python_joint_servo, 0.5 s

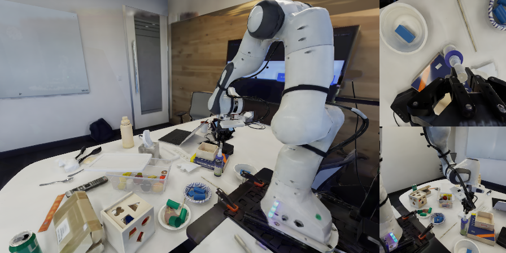R joints -12 15 -12 -141 8 156 -7, 435 -207 219, 0 1 -100, 42 91 1, 23. Camera -94 563 658, 68 -65 -34, -68 -73 3
arm.servo_j([-0.217, 0.270, -0.216, -2.456, 0.132, 2.718, -0.124])
arm.gripper.move(0.023)

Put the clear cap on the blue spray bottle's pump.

arm.servo_j([-0.221, 0.298, -0.208, -2.452, 0.143, 2.742, -0.137])
arm.gripper.move(0.000)
